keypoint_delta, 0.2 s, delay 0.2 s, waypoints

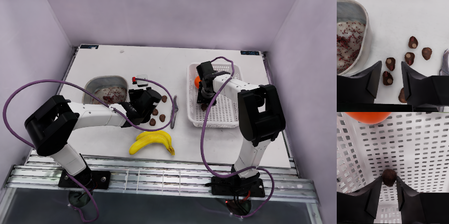R 166 782 523, 7 92 40, 99 -1 -16, 30. L -127 729 513, -16 42 89, 99 2 16, 43. Camera 821, -1 85 52, 100 1 0

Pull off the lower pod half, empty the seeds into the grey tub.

R500476499504500498495500500 L502495486526489502511489512
